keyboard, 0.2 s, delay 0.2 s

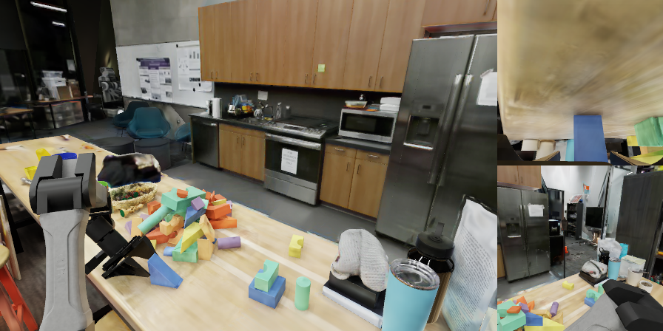R -259 503 610, 66 74 -12, 19 -1 98, 58. Camera 556, 0 33 95, 100 -1 0

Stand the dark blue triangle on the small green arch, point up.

> f1 x1
